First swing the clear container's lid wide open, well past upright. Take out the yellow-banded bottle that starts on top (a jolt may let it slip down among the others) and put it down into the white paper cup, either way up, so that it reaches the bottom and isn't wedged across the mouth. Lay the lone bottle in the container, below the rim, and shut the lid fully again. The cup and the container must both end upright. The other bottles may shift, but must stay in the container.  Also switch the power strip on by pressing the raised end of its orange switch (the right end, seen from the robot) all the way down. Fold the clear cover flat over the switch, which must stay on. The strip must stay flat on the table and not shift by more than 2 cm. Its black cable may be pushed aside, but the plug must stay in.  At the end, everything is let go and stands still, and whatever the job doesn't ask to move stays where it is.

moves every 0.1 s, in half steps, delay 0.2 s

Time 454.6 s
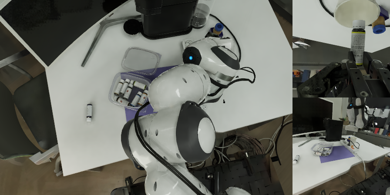C573 R582742385555565552432500573021e509640271

R503500503
hold
R503498497
R501498498
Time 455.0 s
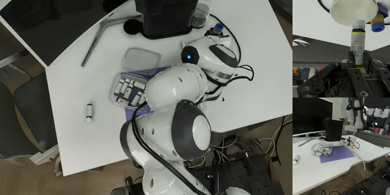C573 R582742387557564553432500573021e507642272

R501498496
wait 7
R499500496
R499500496
R499502496
R499504496
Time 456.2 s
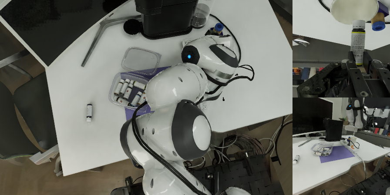C573 R583742388557563552432500573021e507642272

R499504496
R499504496
R498502499
hold
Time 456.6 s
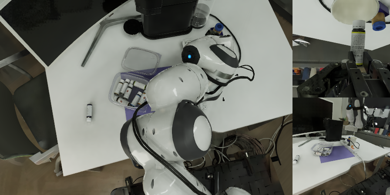C573 R583742387557564552432500574021e508641272

hold
hold
hold
hold
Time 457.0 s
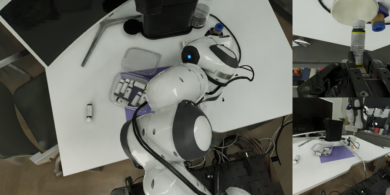C573 R583742387557564552432500573021e508641272

R499528496
R494554493
R494572495
R498578501
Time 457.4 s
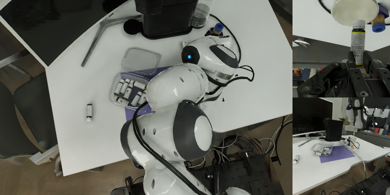C573 R582743386556564552432501573021e508642272

R502572508
R506554513506498498490
R505544517506498498490
R504534522508498500490
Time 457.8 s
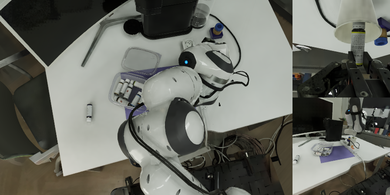C573 R581753384557566550433502574021e505647274

R501530525508498500490
R501528525508498500490
R501528525506498500490
R501528525506496500490
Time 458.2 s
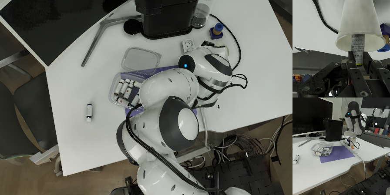C573 R582758383557566550433503574021e503652276

R501526525506496500490
R503524524508498500490
R501518523508498500490
R501514523508498500490
